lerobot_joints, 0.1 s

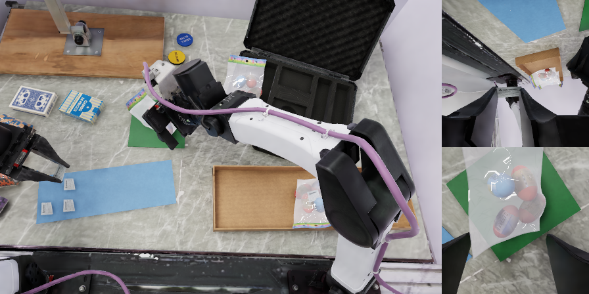R joints 42 116 80 -10 -11 -8, 359 59 62, 37 60 -71, 83 -56 -4, 87. L joints 12 82 68 -85 24 -54, 197 252 166, -6 -43 -90, 93 -35 11, 26. Camera 13 4 707, 41 -9 -91, 0 -100 9
{"right_j1.pos": 42.1, "right_j2.pos": 116.0, "right_j3.pos": 80.2, "right_j4.pos": -10.5, "right_j5.pos": -11.0, "right_j6.pos": -8.1, "right_grip.pos": 100, "left_j1.pos": 11.8, "left_j2.pos": 81.8, "left_j3.pos": 67.8, "left_j4.pos": -85.1, "left_j5.pos": 23.9, "left_j6.pos": -53.8, "left_grip.pos": 29}

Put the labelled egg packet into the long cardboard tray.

{"right_j1.pos": 41.6, "right_j2.pos": 114.6, "right_j3.pos": 82.1, "right_j4.pos": -9.8, "right_j5.pos": -10.9, "right_j6.pos": -9.0, "right_grip.pos": 100, "left_j1.pos": 13.0, "left_j2.pos": 82.8, "left_j3.pos": 68.4, "left_j4.pos": -86.5, "left_j5.pos": 25.6, "left_j6.pos": -51.0, "left_grip.pos": 23}
